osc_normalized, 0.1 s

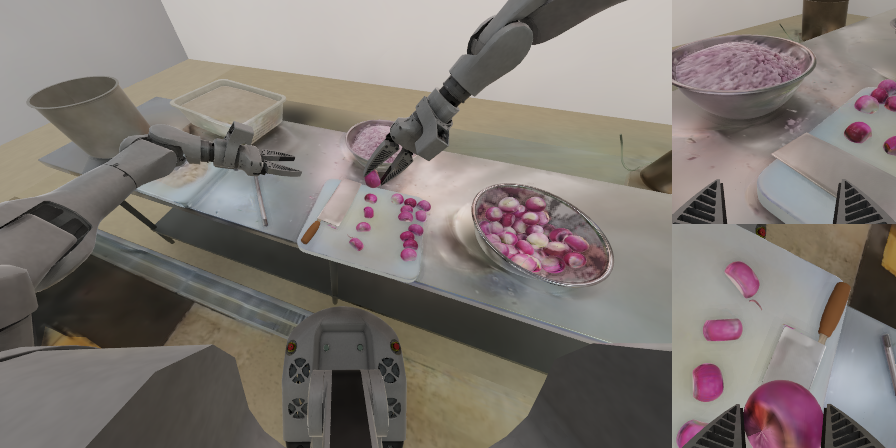R 509 -86 221, 1 50 -87, 2 87 50, 51. L 627 171 166, 33 -82 -46, -93 -37 0, 75. Base. Head 0 54. Camera 51 26 626, 58 0 -81, 0 -100 -1

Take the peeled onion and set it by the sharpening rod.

[0.000, 0.000, 0.000, 0.000, 0.000, 0.000, 0.24, -0.154, -0.300, 0.091, -0.021, 0.000, -0.150, -0.25, 0.000, 0.000, 0.000, 0.000, 0.000]
